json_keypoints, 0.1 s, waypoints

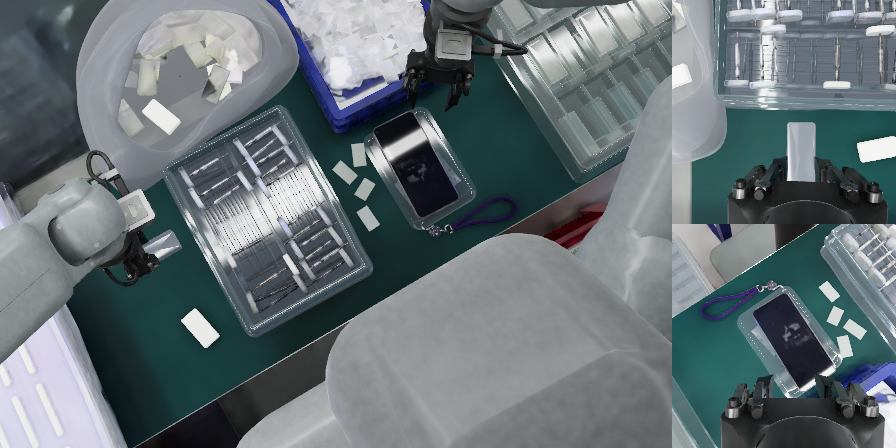R 354 -287 137, -19 15 -97, 57 82 2, 49. L 376 180 111, 0 -9 -100, -100 0 0, 31. Camera 103 22 1336, 14 -8 -99, -51 -86 0
{"right": {"points": [376.8, -305.6, 253.8, 334.1, -315.5, 136.9, 373.6, -259.1, 138.0]}, "left": {"points": [376.7, 190.8, 230.7, 351.0, 180.2, 111.2, 401.8, 180.2, 111.1]}}

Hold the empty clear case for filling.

{"right": {"points": [385.5, -197.2, 248.8, 330.3, -183.9, 137.4, 385.1, -140.1, 137.6]}, "left": {"points": [378.3, 193.8, 230.8, 358.4, 183.6, 111.2, 398.5, 183.7, 111.2]}}
